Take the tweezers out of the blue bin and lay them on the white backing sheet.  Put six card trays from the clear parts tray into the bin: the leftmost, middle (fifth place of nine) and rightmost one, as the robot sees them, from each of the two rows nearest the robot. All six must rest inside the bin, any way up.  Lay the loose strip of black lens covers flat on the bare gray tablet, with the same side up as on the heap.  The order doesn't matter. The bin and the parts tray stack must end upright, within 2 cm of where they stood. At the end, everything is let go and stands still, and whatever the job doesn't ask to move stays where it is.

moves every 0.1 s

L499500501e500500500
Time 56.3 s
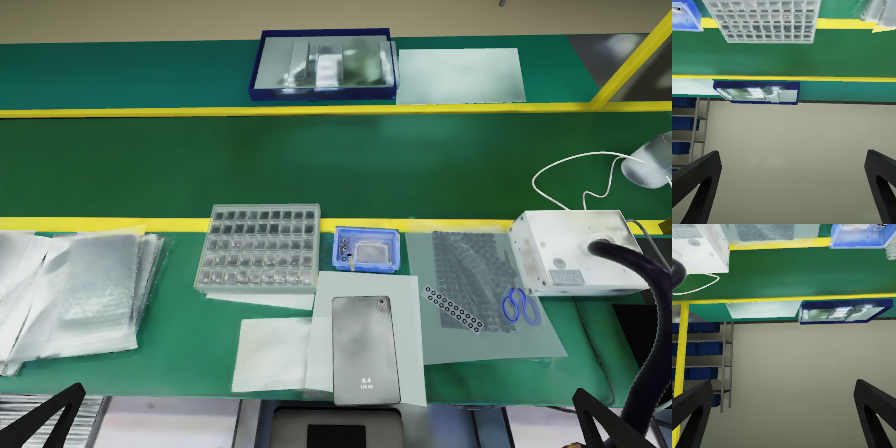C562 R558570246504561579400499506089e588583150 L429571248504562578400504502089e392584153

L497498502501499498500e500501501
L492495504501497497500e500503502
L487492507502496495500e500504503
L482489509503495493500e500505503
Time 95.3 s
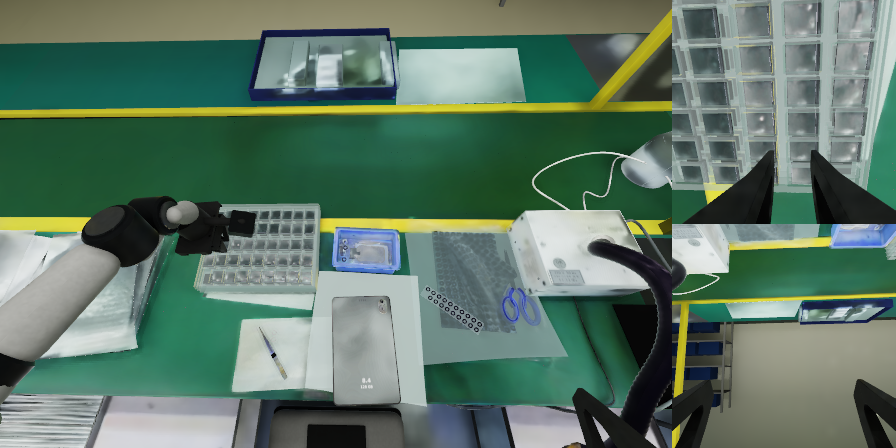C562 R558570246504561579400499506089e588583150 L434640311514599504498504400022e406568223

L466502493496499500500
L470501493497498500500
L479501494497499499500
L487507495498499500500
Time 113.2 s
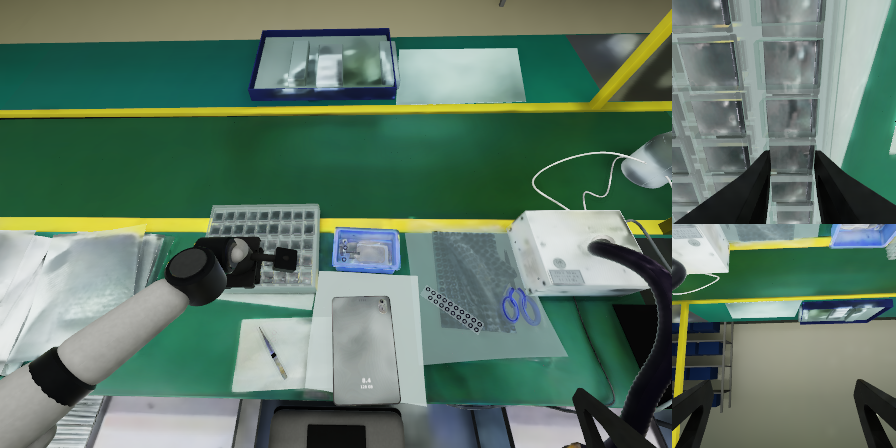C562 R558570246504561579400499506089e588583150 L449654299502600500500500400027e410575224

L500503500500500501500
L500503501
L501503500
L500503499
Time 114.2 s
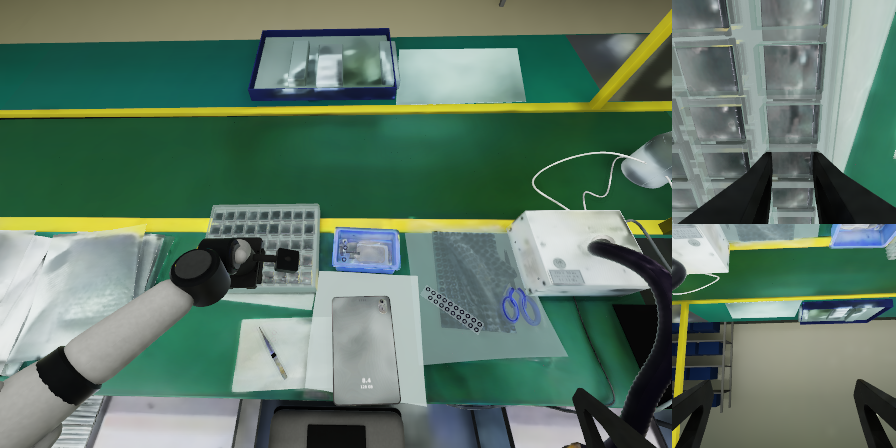C562 R558570246504561579400499506089e588583150 L450655299501600500499500400025e410575224

L499502499499500500495
L499499499499499500508
L498497499
L499494499
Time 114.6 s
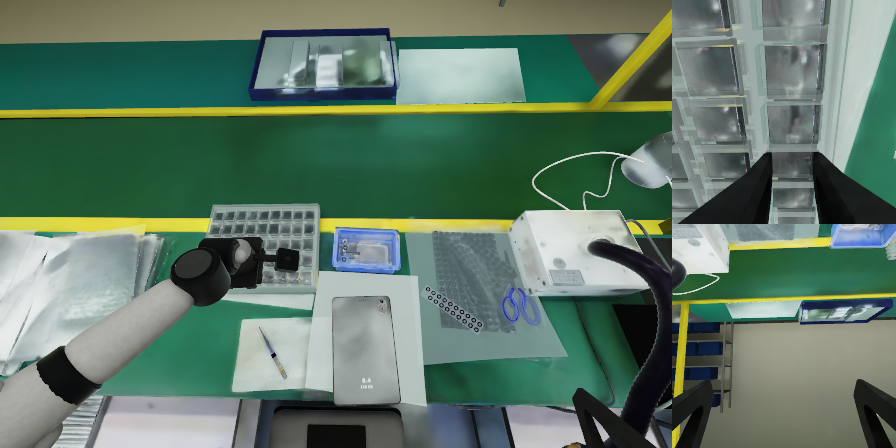C562 R558570246504561579400499506089e588583150 L450655299501600500500500400025e410575224

L499490500
L499491500
L499493500
L498494500
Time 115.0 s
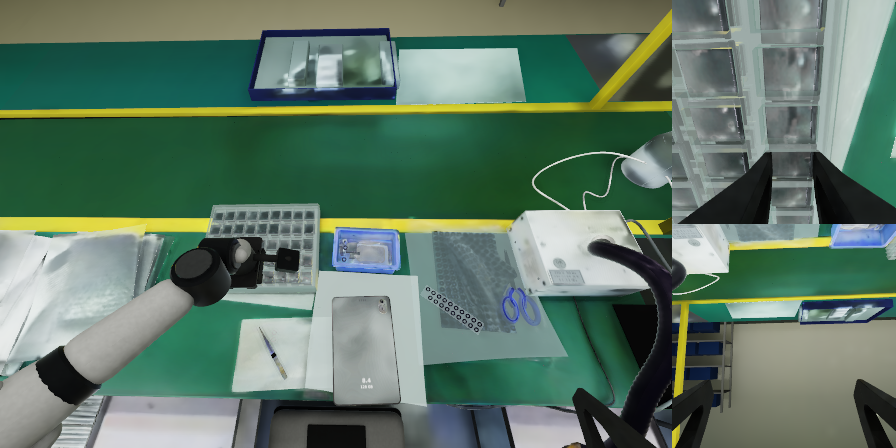C562 R558570246504561579400499506089e588583150 L450654299501600500500500400025e410575224

L498494500
L498494500
L499494500
L499496501
hold
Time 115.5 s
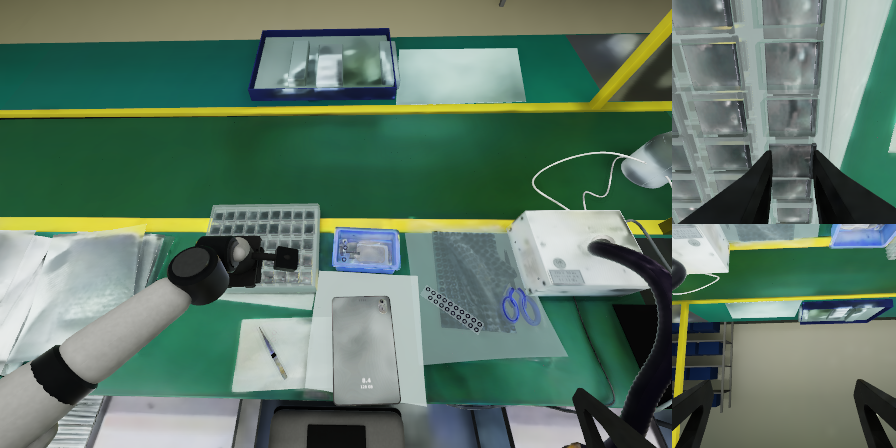C562 R558570246504561579400499506089e588583150 L449653299501600500500500400025e410574224

hold
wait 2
L500490500
L500482500
L508473504503501500500
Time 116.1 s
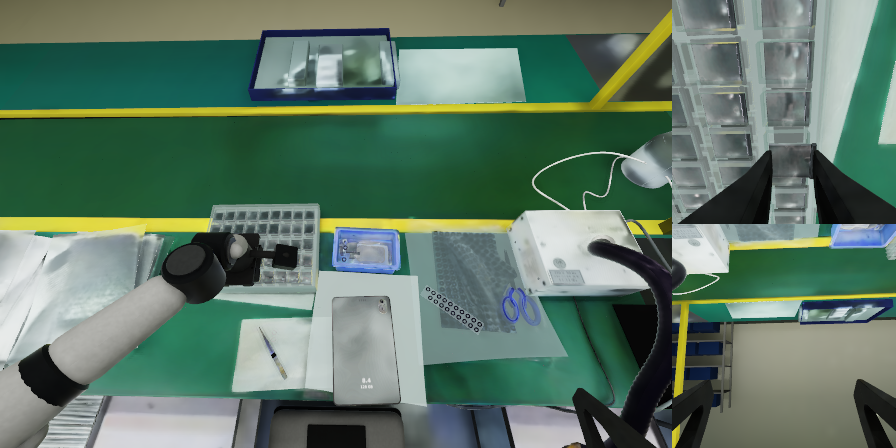C562 R558570246504561579400499506089e588583150 L450648299501600500500500400025e409572224

L516470505504501499500
L528481507504502498500
L533494510504502498500
L536501510503502497500
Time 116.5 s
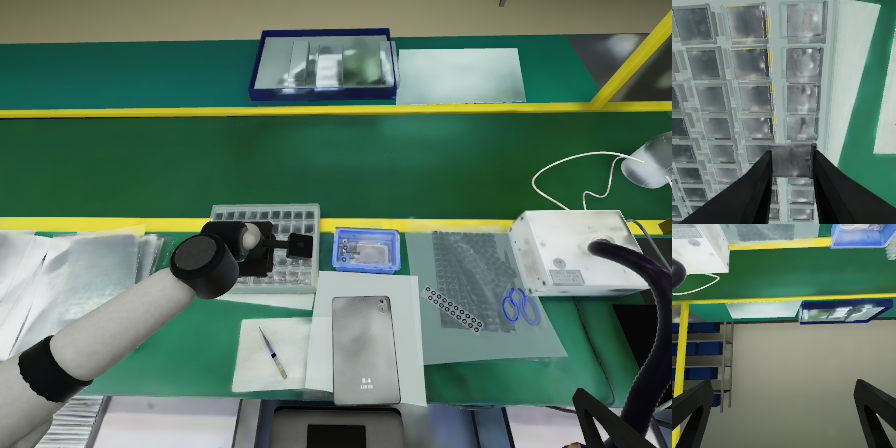C562 R558570246504561579400499506089e588583150 L460641301504600504498504400025e412570226

L536502511504502498500
L534502514505501498500
L535503513505502498500
L535503512505502498500
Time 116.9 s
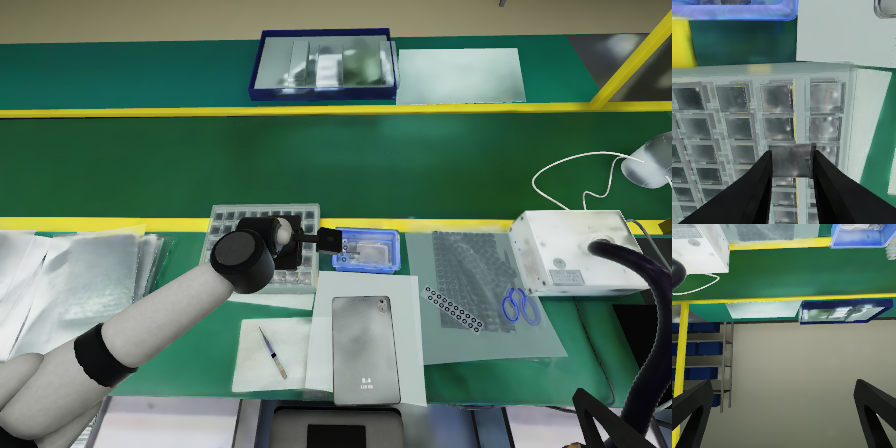C562 R558570246504561579400499506089e588583150 L474641305508599509496509401025e420574231

L535503512504501498500
L535504511504501498500
L537503512504502498500
L537503512504502498500
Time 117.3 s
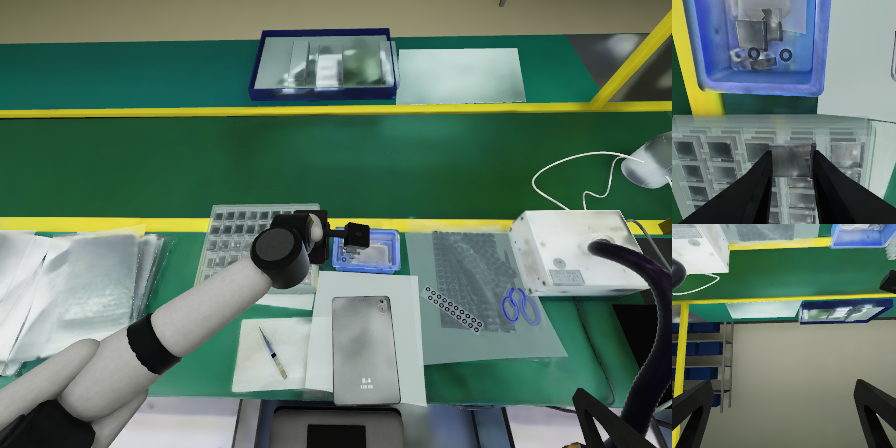C562 R558570246504561579400499506089e588583150 L487642309510599513495514401025e429576234

L535502511505502498500
L536504512505501497500
L536507513505501498500
L534509511504502498500
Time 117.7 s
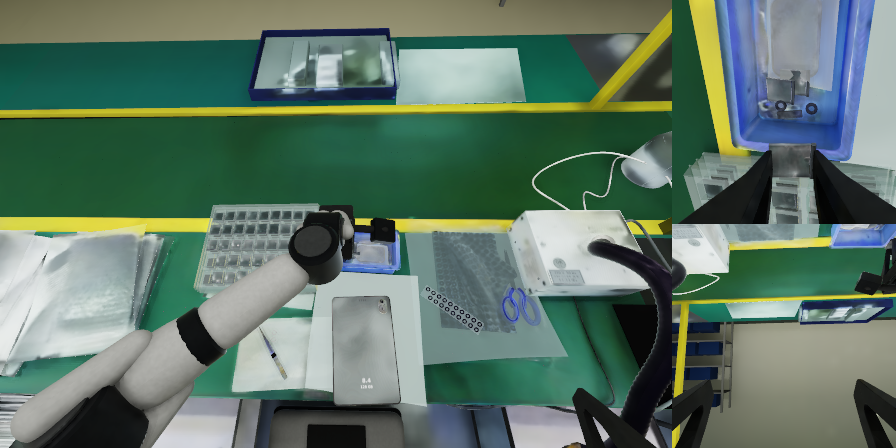C562 R558570246504561579400499506089e588583150 L499643314513597518495519402025e439579236

L526515506502502498500
L514519505
L506522502
L506519501
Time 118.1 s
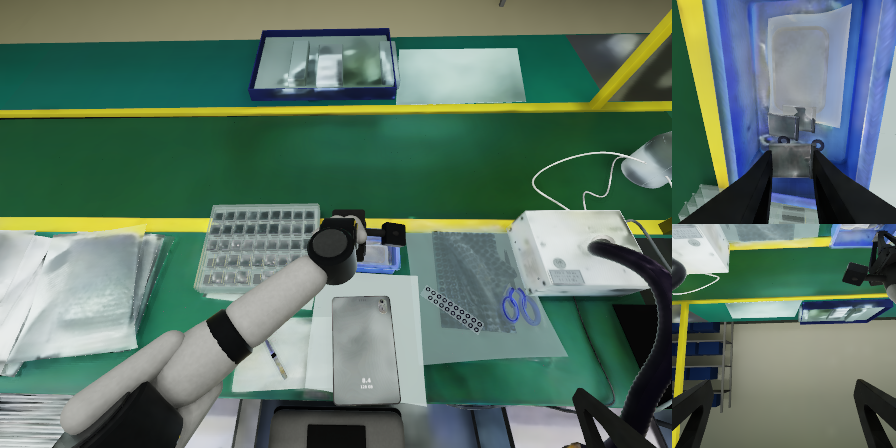C562 R558570246504561579400499506089e588583150 L504650315514597519494520402025e446582237

L507511502
L506509502
L504509502
L503510501
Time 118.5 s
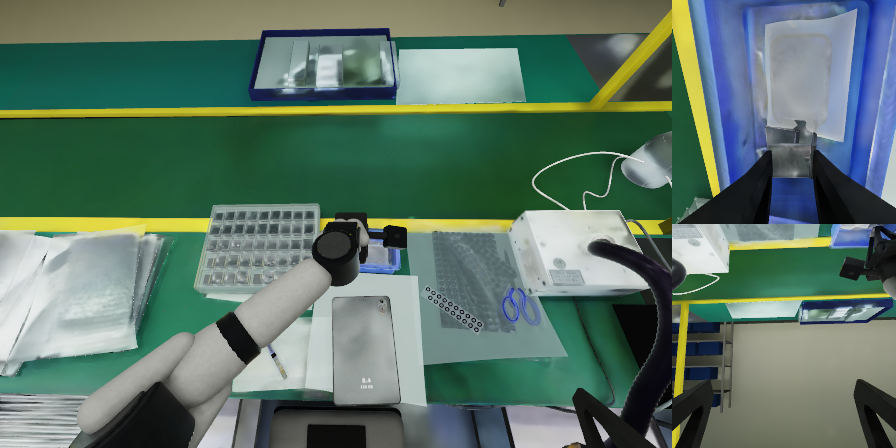C562 R558570246504561579400499506089e588583150 L505653315514597519494520402025e448583236

L503510501
L503508502
L503509501
L503507501
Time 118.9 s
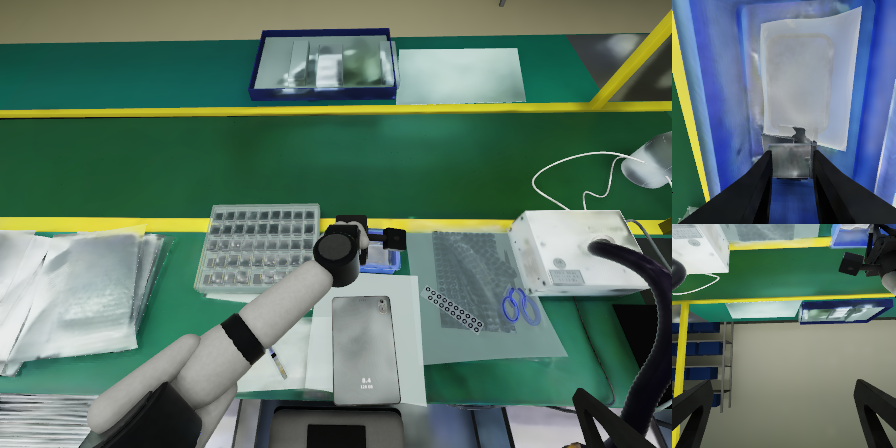C562 R558570246504561579400499506089e588583150 L505656316514597519494520402025e449584236

L503504501501500500514
L502502501501500500509
L502502501
L502502501
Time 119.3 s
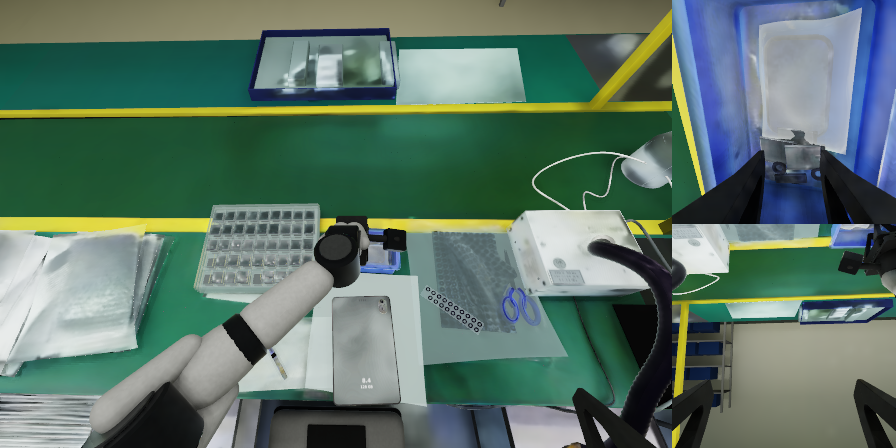C562 R558570246504561579400499506089e588583150 L506656316514597519494520402034e450584236

L502502501
L502501500
hold
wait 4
L499488500
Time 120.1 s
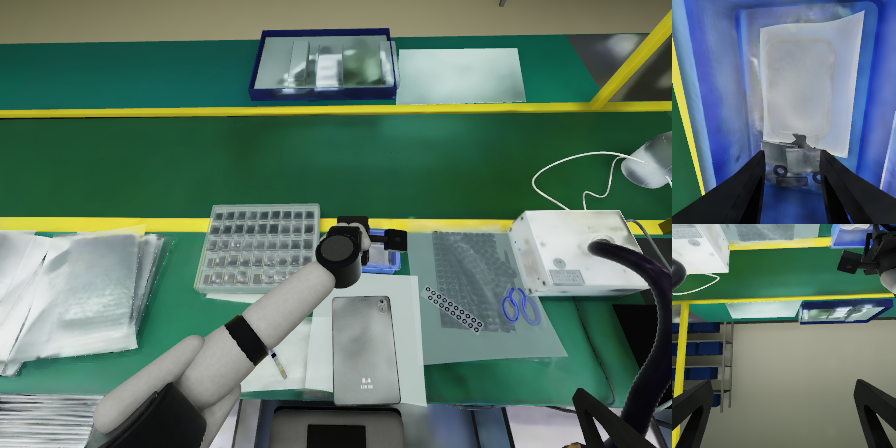C562 R558570246504561579400499506089e588583150 L506656316514597520494521402034e450584236

L500476500
L498461501
L495453501
L480465499499500501495
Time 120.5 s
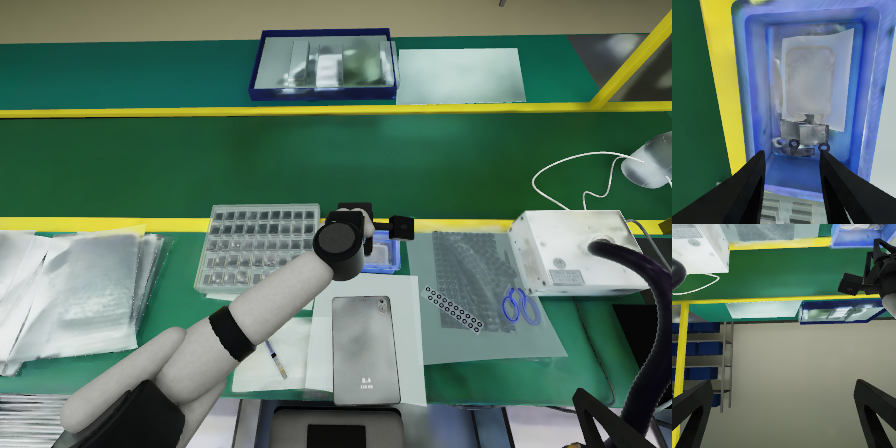C562 R558570246504561579400499506089e588583150 L507642316515597521493522403032e445580237

L467480496497499501495
L460493494495497501495
L459499494495497501495
L462500493495499500495
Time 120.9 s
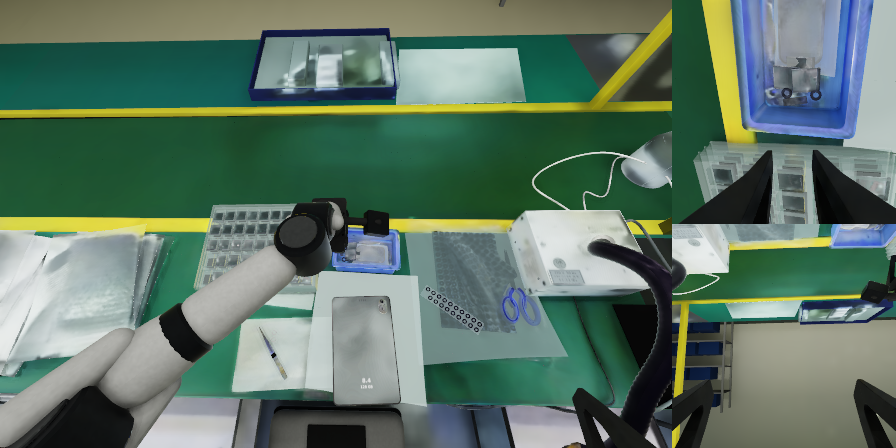C562 R558570246504561579400499506089e588583150 L493639315514598516495517402023e434577236

L461500493495499500500
L459501493495498501500
L461501492494498500500
L462501492494499500500
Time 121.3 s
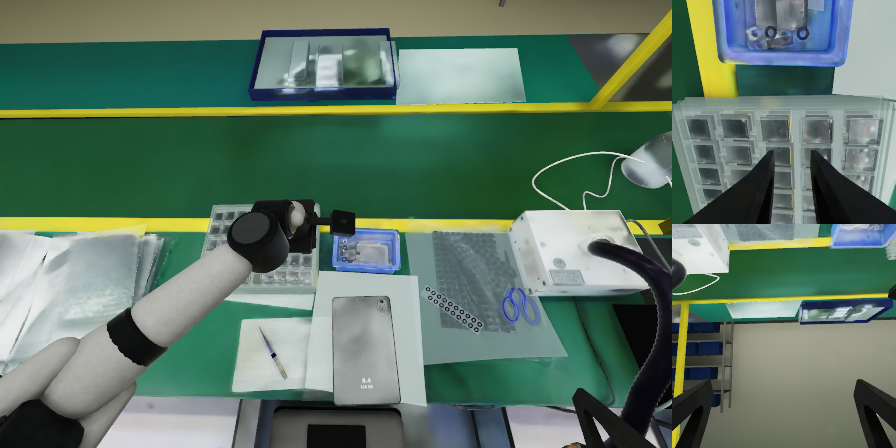C562 R558570246504561579400499506089e588583150 L478639313513599511497511401022e425575233

L461500493495499500500
L461501491495498500500
L462501491495498500500
L462503490494499500500
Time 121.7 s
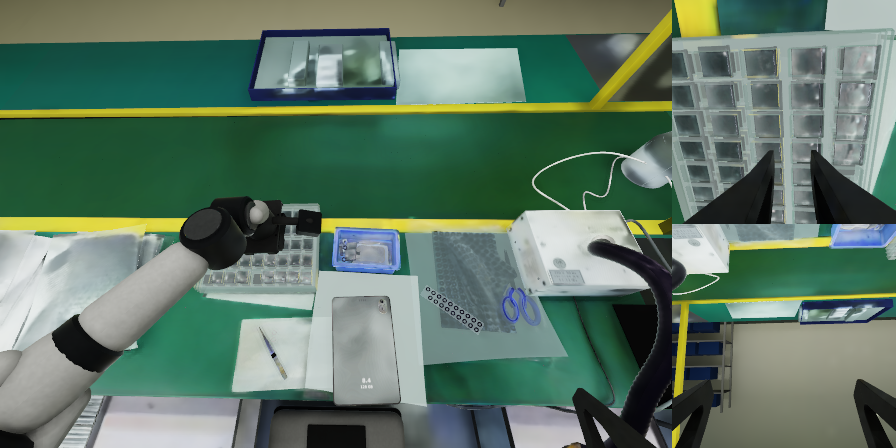C562 R558570246504561579400499506089e588583150 L463639311512599506498506400022e417573230

L465503491494499500500
L469502492495498500500
L479501493496499499500
L485508494497499501500
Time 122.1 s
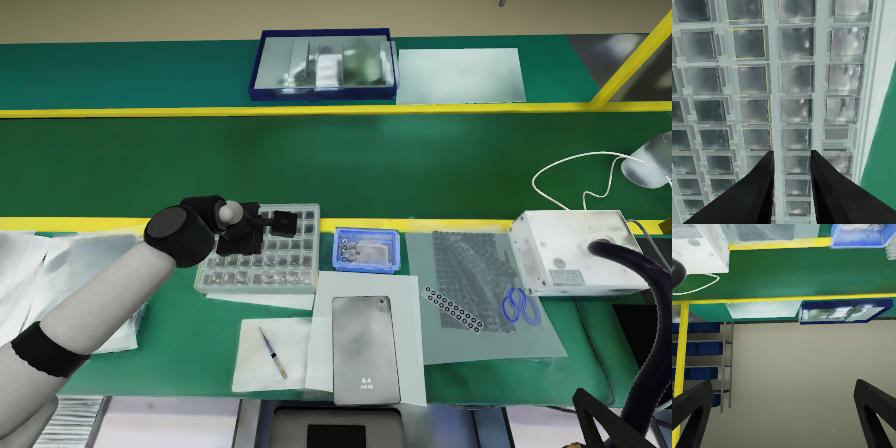C562 R558570246504561579400499506089e588583150 L453639310512599502499502400022e412571227

L489512495498499502500
L491513495
L492511496498500502500
L492510497498500503500e501497501
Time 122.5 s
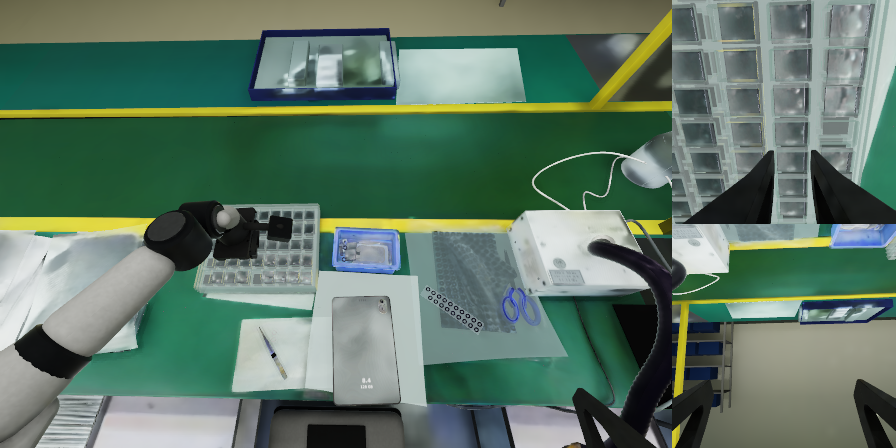C562 R558570246504561579400499506089e588583150 L450644309510600500500500400022e412572227

L495508498
L501505499500500501500
L504503501501500501500
L502505500
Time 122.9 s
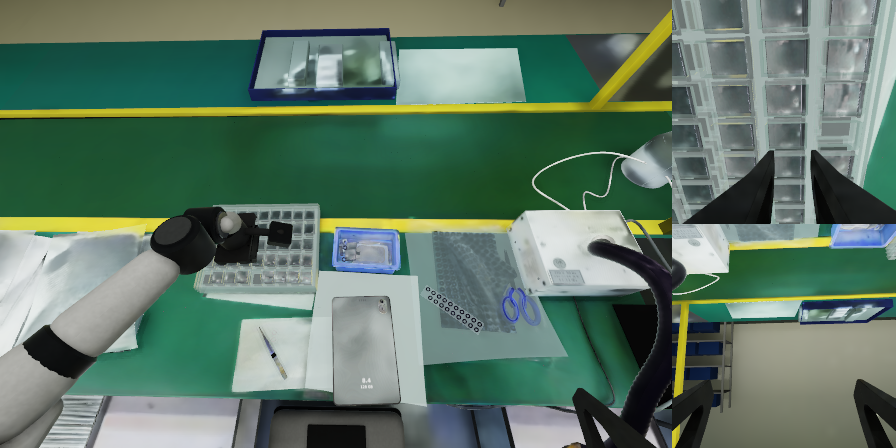C562 R558570246504561579400499506089e588583150 L449647308508600500500500400022e413573227

L500503500
hold
hold
hold
L500505500500500502495
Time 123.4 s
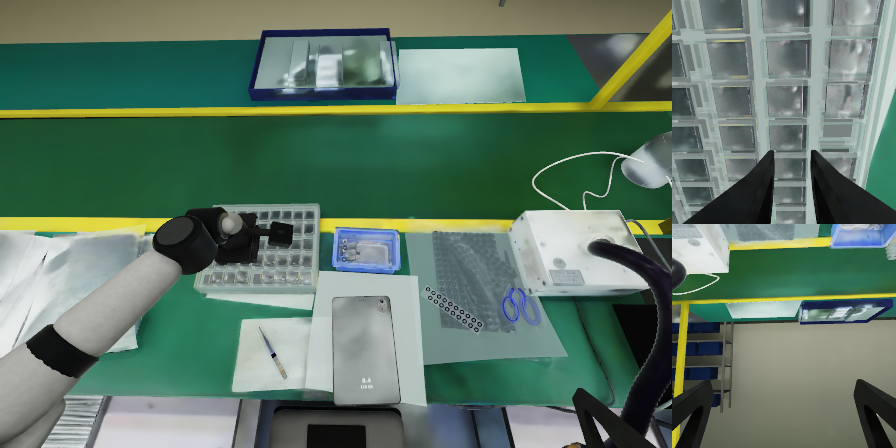C562 R558570246504561579400499506089e588583150 L449648308507600500500500400021e414573228

L500509501500500503495
L501508501
L501506501500500501500
L500507500499500502500
